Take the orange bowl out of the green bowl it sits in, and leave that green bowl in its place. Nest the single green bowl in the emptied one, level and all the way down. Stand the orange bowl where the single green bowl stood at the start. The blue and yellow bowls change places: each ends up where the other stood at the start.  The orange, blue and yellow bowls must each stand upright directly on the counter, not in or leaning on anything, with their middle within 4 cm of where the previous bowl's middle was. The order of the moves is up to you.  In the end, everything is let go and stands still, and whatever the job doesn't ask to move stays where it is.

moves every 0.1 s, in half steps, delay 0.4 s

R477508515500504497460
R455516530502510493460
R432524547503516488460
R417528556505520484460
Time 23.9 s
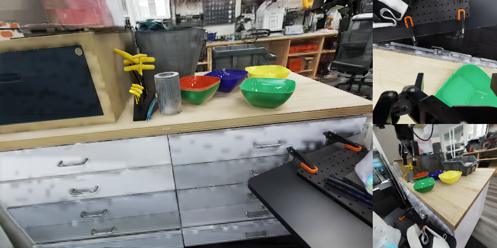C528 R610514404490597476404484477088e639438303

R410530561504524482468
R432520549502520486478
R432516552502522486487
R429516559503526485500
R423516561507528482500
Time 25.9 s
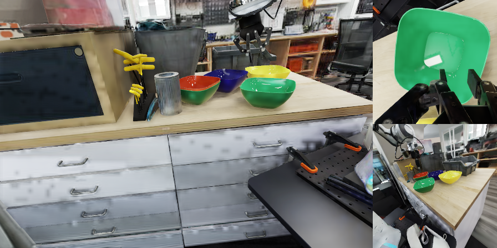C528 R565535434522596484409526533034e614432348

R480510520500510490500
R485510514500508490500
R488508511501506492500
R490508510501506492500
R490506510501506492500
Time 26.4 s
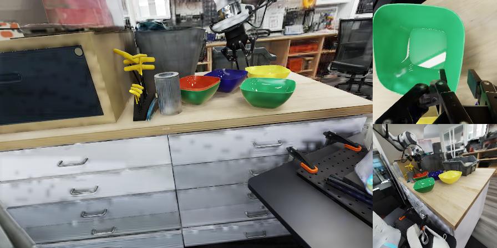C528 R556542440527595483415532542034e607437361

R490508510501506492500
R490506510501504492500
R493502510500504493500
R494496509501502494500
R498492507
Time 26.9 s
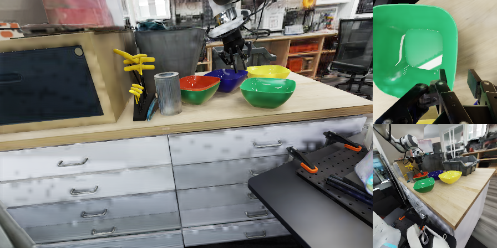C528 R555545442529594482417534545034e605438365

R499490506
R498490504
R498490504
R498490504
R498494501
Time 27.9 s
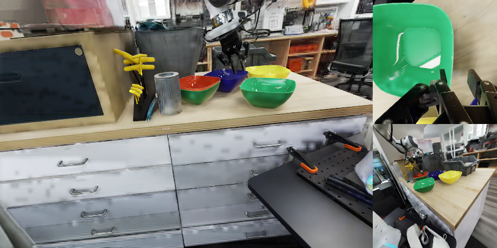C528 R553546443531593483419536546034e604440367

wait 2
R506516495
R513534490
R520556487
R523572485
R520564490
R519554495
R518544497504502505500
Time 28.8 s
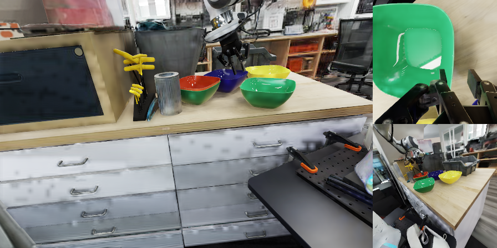C528 R554547442532593482419537546034e603440368

R511530502504502505500
R508520504504500505500
R504514505505500506500
R504510505506500505500
R504510505506500505500
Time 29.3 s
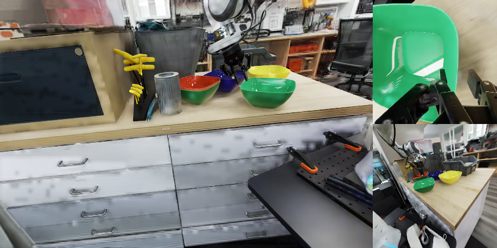C528 R557556440533592480420539545034e603441369

R505510504504500505500
R505510504504500505466
R506508501504500505466
R506504501502500503469
R505500496501500502478
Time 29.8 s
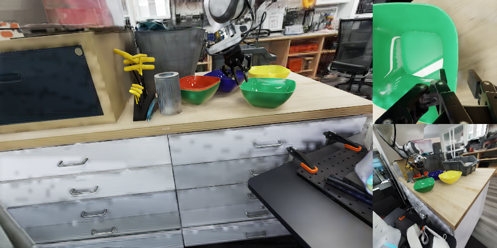C528 R557557440533592481420538545034e603441369

R503494498501500502488
R500494497
R503484498
R506476498
R514462499
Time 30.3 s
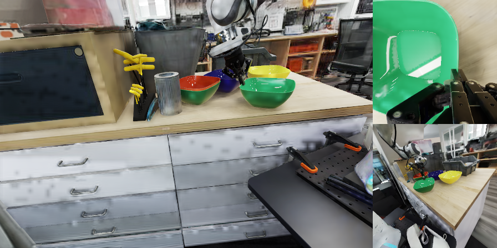C528 R557559441531593482419536546003e603441369

R522454499
R522462496
R517474492493500498497
R510486487493500498497
R505494486493500498497
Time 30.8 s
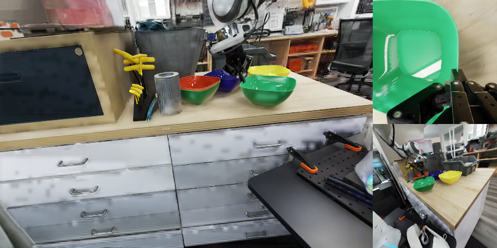C528 R558556441531594484419534547003e604440367

R503496488492500499497
R502494489492500499497
R500494490493500498497
R498494497
R496494501
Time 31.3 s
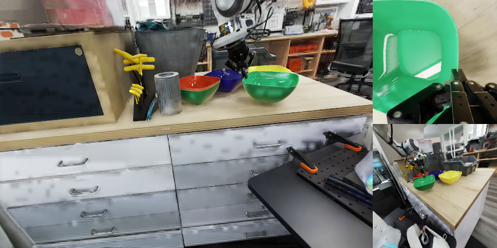C528 R560553442530594485419534548003e606438365

R492494503
R494498505
R495500504
R496504501
R496506501
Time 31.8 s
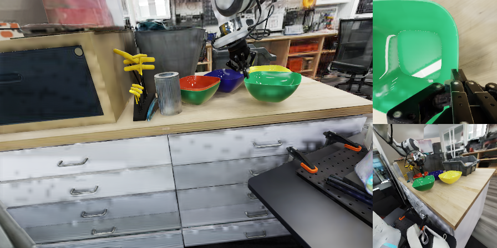C528 R561552440531593482419536547003e606438365

R496506501
R498506501
R500504503
hold
hold
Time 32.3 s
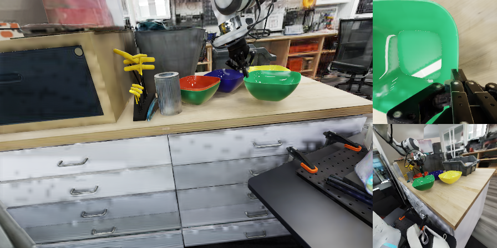C528 R560551440531593482419536547003e606438365

hold
R528486504
R556474505
R561470504
R581470501
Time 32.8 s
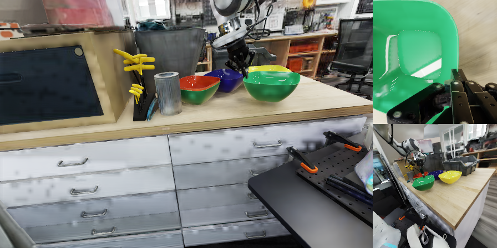C528 R560552441531593482419536547003e606439365

R593474497501500502497
R607480492
R586486487
R587490486
R589494488504498502497
R601496491
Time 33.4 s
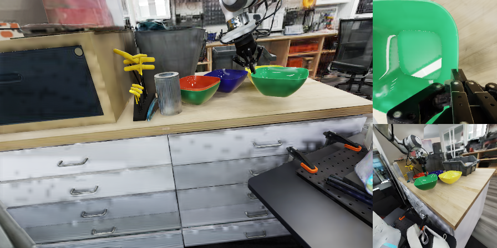C528 R571549444531593480420537548003e608437363

R582498493506498501497
R585500496508498501497
R587502499508496501497
R598504500508496501497
R580504499508496501497
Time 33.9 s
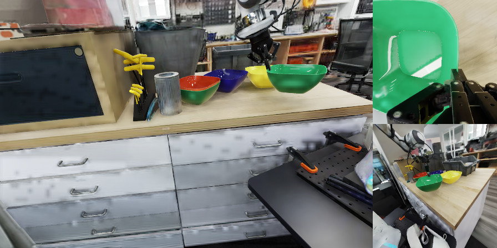C528 R586547443531592477421538548003e613435359

R583506500508496501497
R587508499508496501497
R597510499510496500497
R579508498508496501497
R579516498507496500497
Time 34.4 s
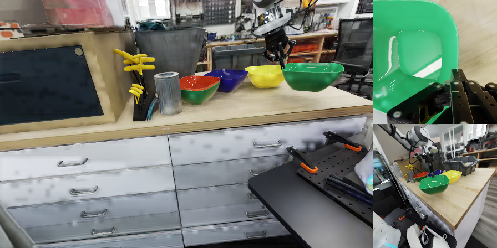C528 R599546444530592477422538549003e616434356

R574522499507496500497
R574526499507496500497
R570528499508496501497
R552520498508494501497
R536524498507494500497
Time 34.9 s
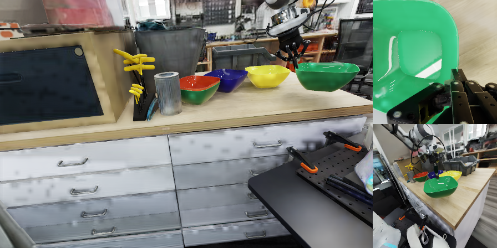C528 R614548445530593477422538551003e619433355

R526528498507494500497
R522530499507494500497
R520532500507494500497
R521530501507496500497
R520530503507496500497
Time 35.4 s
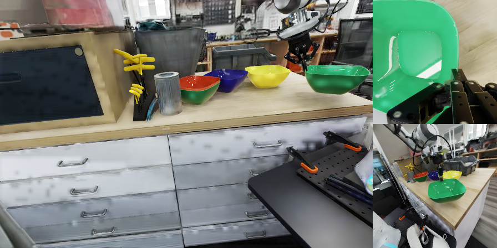C528 R624551445529593477423537551003e621433355

R520528503507496500497
R518528501506496498497
R516522501506496498497
R513518500506496498497
R511514502507496500497
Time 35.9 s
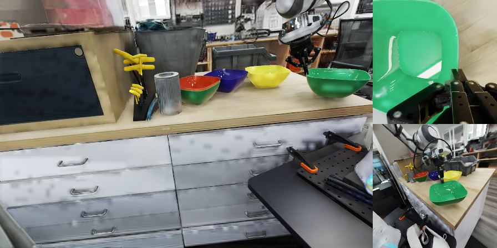C528 R626555445529593477423537552003e621433356

R510510503507496500497
R510510503507496500497
R510510500507496500497
R509508498504496499531
R505504496503498500531
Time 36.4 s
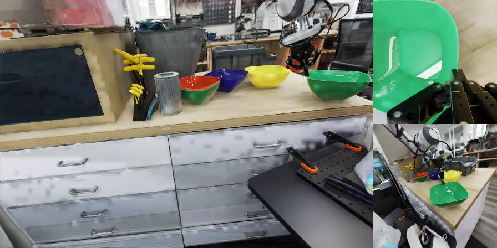C528 R627557445530593477423537551003e621434357

R500500497503498500529
R499496498503500500520
R498496497501500502511
R498496497
hold
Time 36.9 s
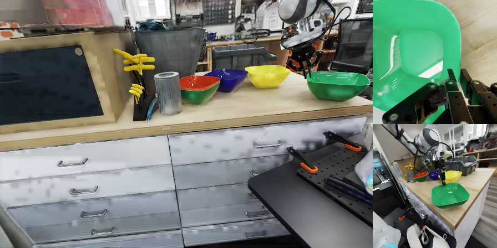C528 R628559445530593480422537551018e621434357

hold
hold
hold
hold
hold
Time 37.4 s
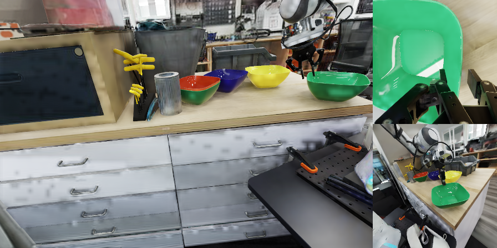C528 R628558445530593481422536551034e622433355

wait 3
R490478507
R484454512
R480428533504492512500
R481406547507484522500
R491410557509478531500
R502424562507474535500
R511446564508472537500
R516464571509472538500
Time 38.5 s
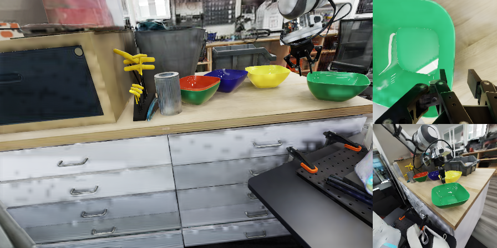C528 R625554448527595484419531550034e622433354

R515480576512472539500
R516488581512470539500
R517496585514470537500
R518502589514470537500
R518506592511472534500
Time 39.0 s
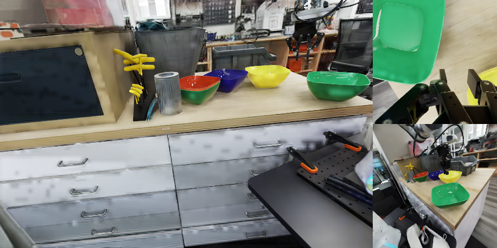C528 R625542459505600493408507538034e624432351

R517510588509476528500
R515510579507480522500
R509510558502484516500
R504510545500486513500
R499510536498488511500
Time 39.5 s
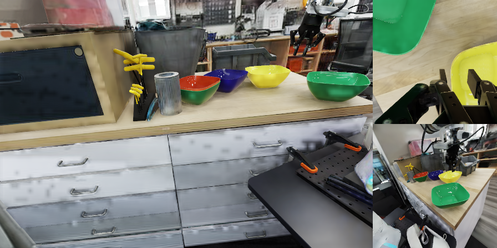C528 R628540471480598502404480521034e626434357

R499508531498490511500
R501510527497490510500
R501510524496492508500
R501510524496492508500
R499510526498492507500
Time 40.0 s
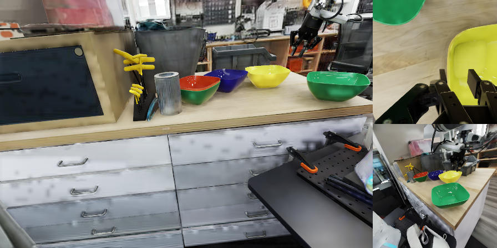C528 R629542480470595505405470512034e627437366

R500506520498492507500
R498504514496494505500
R497500510495494504500
R498500507494496502500
R496498505496496501500
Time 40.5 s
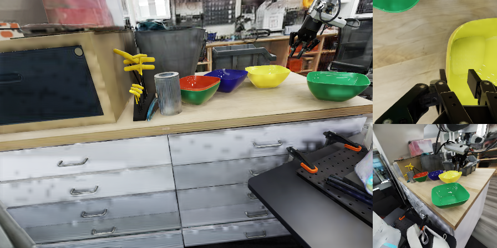C528 R630544483466594505406466509034e627439370

R496500505496496501500
R498500504
R501502504
hold
hold
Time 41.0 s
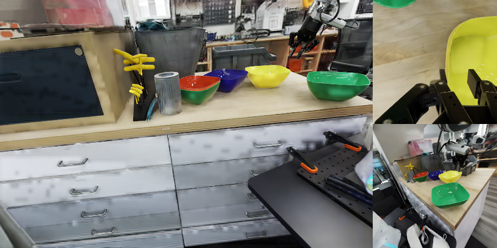C528 R630544484465594505407465508034e628440371

hold
hold
hold
R498498497
hold
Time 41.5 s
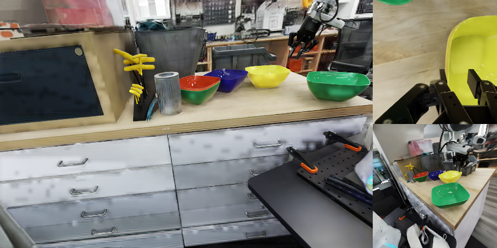C528 R630544485464593503407464507034e628441373

hold
hold
hold
R495518496
R488538497500502500500
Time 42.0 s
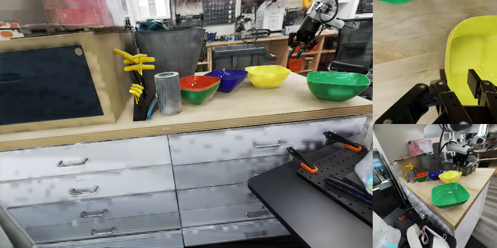C528 R629544485464593502407464507034e627441374

R480566497
R476584501501506502500
R479574506503506500500
R480564507504504499500
R484550509506504501500
R489532508506502501500
R496520508506502501500
R499512508506502501500
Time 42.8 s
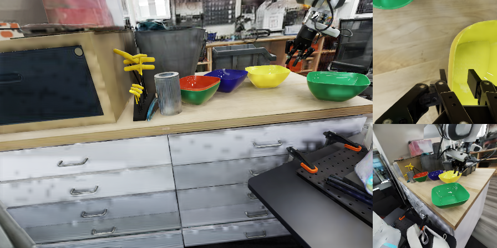C528 R627553484464593500407465509034e627442376

R499510508506504501500
R499510508506504501500
R499510508506504501500
R499510508506504501466
R496510505506502501466
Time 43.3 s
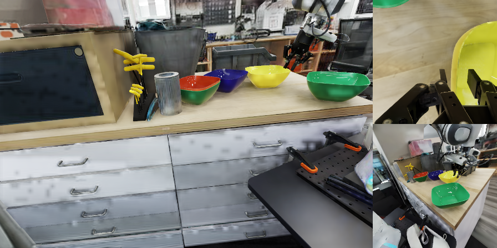C528 R625557484465593500407465509034e626443378

R497508502503500500469
R498506501503500500478
R500502500500500500488
hold
R503488500500496500500
R504476499500492500500
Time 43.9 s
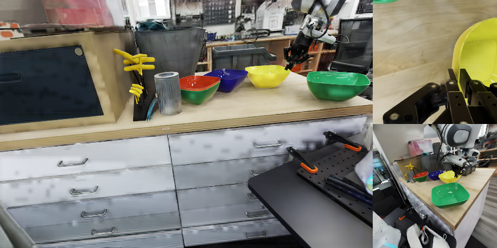C528 R625559485464593503407464509008e626443378

R508458497500484500498
R510438493500476500498
R507442490497478500498
R504452489496486501498
R502468489494492499498
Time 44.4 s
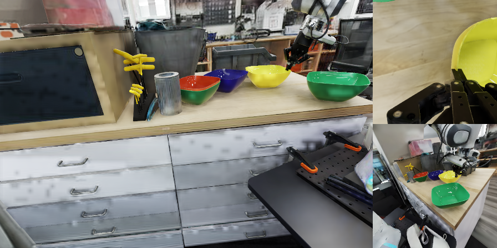C528 R625559485464593503407464507003e626443378

R502478489494494499498
R502482489494494499498
R502482489494494499498
R501482492494496499498
R501486494
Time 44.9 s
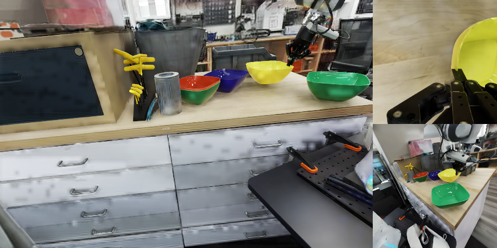C528 R626553486464593502407464500003e627443377

R500492497
hold
hold
hold
R504484482500486500498
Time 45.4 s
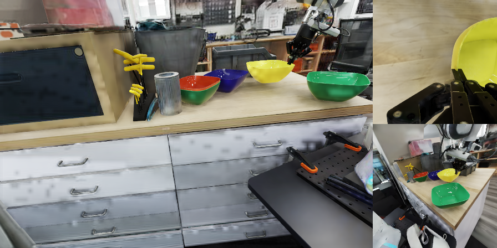C528 R626551484464593499407464497003e627442376

R507468467500468500498
R501460449502454499498
R492460440503446500498
R475474434504444502498
R457488430504442502498
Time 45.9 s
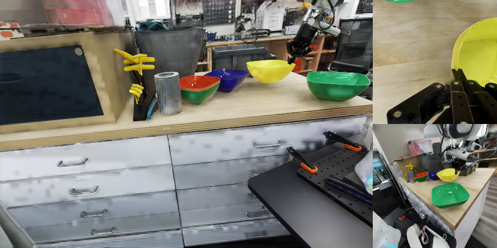C528 R626550483464593497407464495003e627442376

R440502425504440502498
R428510422504440502498
R444510440504456502498
R441510439504458502498
R440512438502456503498
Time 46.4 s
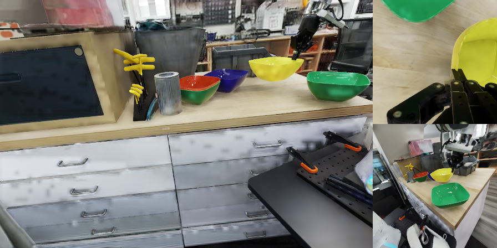C528 R624544473467593486413464467003e627439371

R450510445502462503498
R441514442502458503498
R437516437504456502498
R445516444504460502498
R442522446504460502498
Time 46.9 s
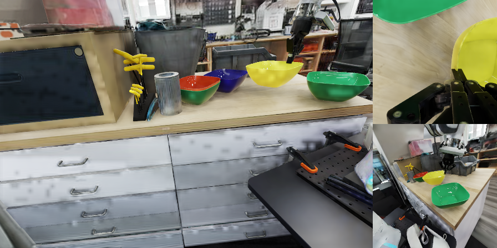C528 R613546463472593477425464444003e624437367

R446528453504462502498
R451532459504464502498
R461528469505470504498
R471530482507476502498
R480532490507480502498
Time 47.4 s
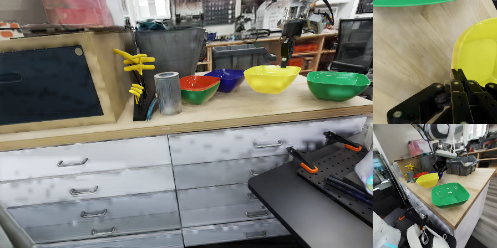C528 R603548454478593470440463429003e622436364

R482536496507482502498
R483536501508484504498
R482538503508486504498
R484538505507486502498
R484538505507486502498
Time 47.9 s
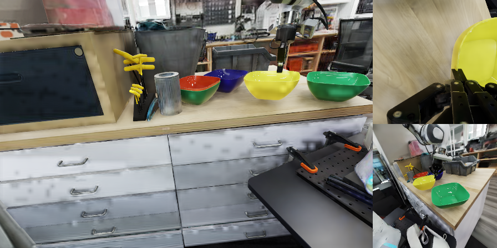C528 R597551448483592466452462421003e620436364

R484536505507488502498
R485530507507490502498
R488524507507492502498
R490520507507494502498
R492518509507494502498
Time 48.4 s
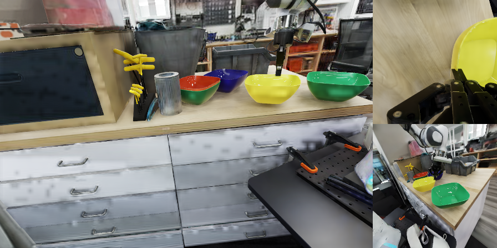C528 R596555447485592465457462418003e620437365

R492518509507494502498
R492516506506496501498
R494512502504498502532
R497508500501500502532
R500502500501500502529
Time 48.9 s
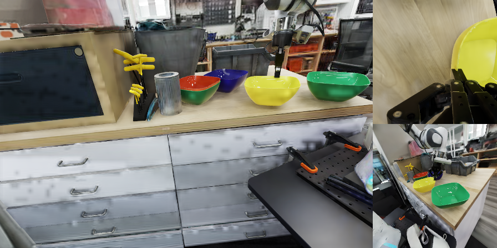C528 R595556447485593466459463417003e619437366

R500500500500500500520
R500500500500502500511
hold
hold
hold
